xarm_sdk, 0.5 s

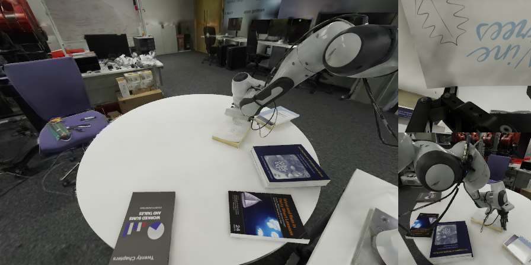R 727 -283 10, 12 -37 -92, 95 31 0, 87. Camera 228 464 562, 63 -50 -60, -64 -77 -3
arm.set_servo_cartesian([726.8, -282.6, 9.7, 179.8, 23.0, 107.7])
arm.set_gripper_position(847)

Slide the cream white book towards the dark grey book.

arm.set_servo_cartesian([674.8, -194.9, 14.4, 180.0, 10.7, 98.6])
